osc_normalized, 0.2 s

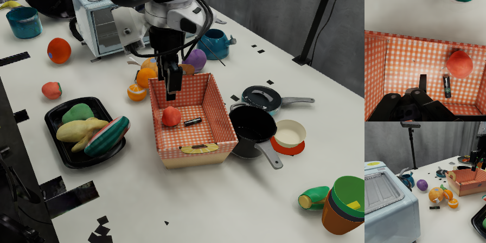R 572 20 160, -3 6 -100, 30 95 4, 70. Camera 291 -458 585, 41 59 -69, 83 -56 0

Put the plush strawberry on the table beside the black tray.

[0.037, 0.036, -0.107, 0.029, 0.013, 0.003, -0.59]
